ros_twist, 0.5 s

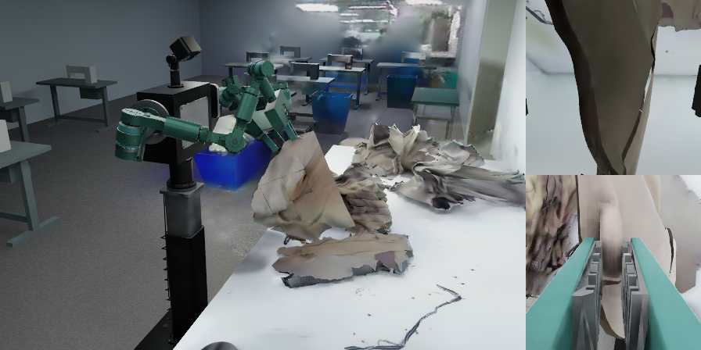R 468 -30 553, 39 34 -85, 15 -94 -30, 10. L 407 -13 498, 72 -14 -68, 10 99 -10, 80. Camera 949 -1676 1015, -32 88 -34, 94 34 0

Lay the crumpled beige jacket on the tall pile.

right_twist: {linear: {x: 0.000, y: 0.000, z: 0.000}, angular: {x: 0.00, y: 0.00, z: 0.00}}
right_gripper: {position: 0.000}
left_twist: {linear: {x: 0.016, y: -0.002, z: -0.017}, angular: {x: 0.00, y: 0.00, z: 0.00}}
left_gripper: {position: 0.080}
